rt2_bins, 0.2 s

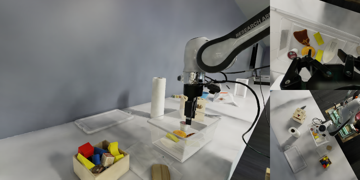R 371 36 122, -1 -1 -100, -25 97 -1, 80. Camera 135 594 359, 72 -67 -19, -67 -74 3

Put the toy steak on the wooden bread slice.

0 129 112 124 127 128 145 23
